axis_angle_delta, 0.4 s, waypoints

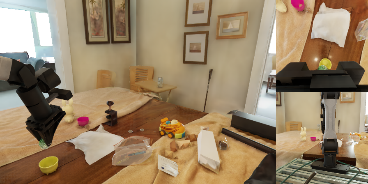R 316 136 102, 33 14 -93, 39 -92 0, 27. Camera 209 -451 427, 64 72 -28, 75 -66 1

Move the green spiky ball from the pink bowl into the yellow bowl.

position: -0.7 -1.3 0.7; rotation: -0.05 -0.39 -0.92 1.2; gripper: 2.5
